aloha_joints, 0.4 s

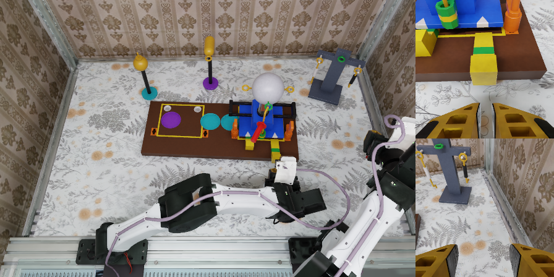R joints -44 41 37 -24 -27 -13, 244 -439 232, 87 -24 -42, -26 -97 0, 43. L joints -80 142 109 -36 -58 -65, 228 -191 49, 86 -5 -50, -6 -100 1, 9. Camera -171 2 959, 50 3 -87, 0 -100 -3
[-1.393, 2.473, 1.907, -0.626, -1.005, -1.129, 0.10, -0.769, 0.724, 0.653, -0.412, -0.469, -0.227, 0.46]

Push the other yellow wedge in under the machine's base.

[-1.386, 2.471, 1.910, -0.622, -0.999, -1.118, 0.09, -0.769, 0.724, 0.653, -0.412, -0.469, -0.227, 0.46]
